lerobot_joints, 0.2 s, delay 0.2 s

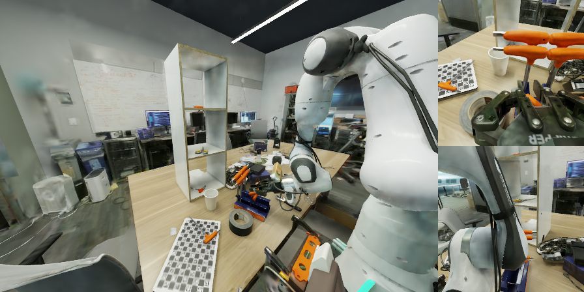R joints -14 20 -13 -158 128 113 1, 442 -50 179, 83 38 -41, 43 -90 4, 27. Camera 49 459 597, 78 -56 -27, -58 -81 0
{"j1.pos": -14.1, "j2.pos": 19.5, "j3.pos": -12.6, "j4.pos": -158.1, "j5.pos": 127.7, "j6.pos": 112.9, "j7.pos": 1.4, "grip.pos": 30}

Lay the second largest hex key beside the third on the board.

{"j1.pos": -14.6, "j2.pos": 20.5, "j3.pos": -12.2, "j4.pos": -157.6, "j5.pos": 130.6, "j6.pos": 111.0, "j7.pos": 3.6, "grip.pos": 30}
